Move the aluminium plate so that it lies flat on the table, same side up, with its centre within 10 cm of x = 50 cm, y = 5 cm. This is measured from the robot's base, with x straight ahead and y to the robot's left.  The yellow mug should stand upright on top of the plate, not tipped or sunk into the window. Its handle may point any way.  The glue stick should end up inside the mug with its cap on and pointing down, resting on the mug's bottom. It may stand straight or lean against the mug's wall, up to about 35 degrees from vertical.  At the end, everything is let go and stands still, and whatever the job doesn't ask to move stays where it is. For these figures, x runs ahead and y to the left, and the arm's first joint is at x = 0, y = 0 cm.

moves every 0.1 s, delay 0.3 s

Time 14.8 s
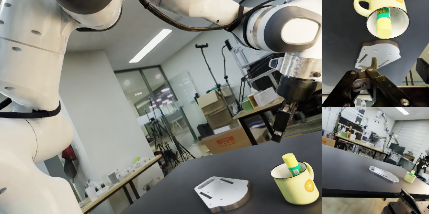C497 R571550384457576548426500433060e499435334

R513522513504503502500
R514514510503504501500
R514511506503504501500
R513512505503504501500
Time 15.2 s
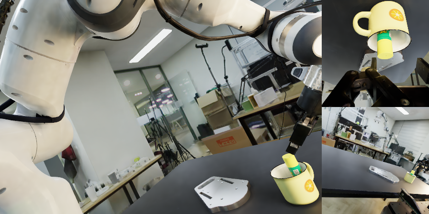C497 R573559383454572552423498436060e504446331

R511512505503504501500
R510512505503503501500
R508511503502502501500
R507508501
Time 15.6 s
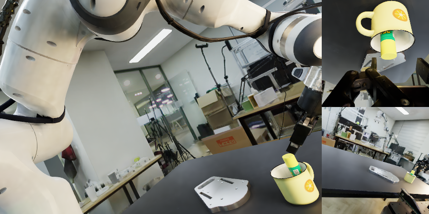C497 R575560384455572553423499437060e505448331

R505503500
R502499500
R500496499
R499496499
